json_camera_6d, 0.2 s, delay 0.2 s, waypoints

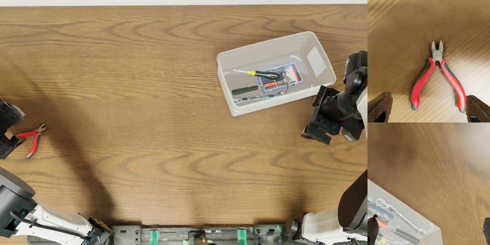R 337 -6 826, -18 25 95, -43 85 -30, 93. L -462 27 849, 20 -8 98, 71 70 -9, 64. Camera 904, 0 -33 -95
{"right": {"position": [0.337, -0.006, 0.826], "rotation": [0.886, 0.461, 0.046, -0.427, 0.851, -0.304], "gripper": 0.093}, "left": {"position": [-0.462, 0.027, 0.849], "rotation": [0.675, -0.712, -0.192, 0.711, 0.698, -0.086], "gripper": 0.064}}

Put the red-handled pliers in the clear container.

{"right": {"position": [0.337, -0.006, 0.826], "rotation": [0.885, 0.462, 0.046, -0.428, 0.850, -0.307], "gripper": 0.093}, "left": {"position": [-0.446, 0.027, 0.914], "rotation": [0.548, -0.747, -0.376, 0.740, 0.642, -0.199], "gripper": 0.064}}
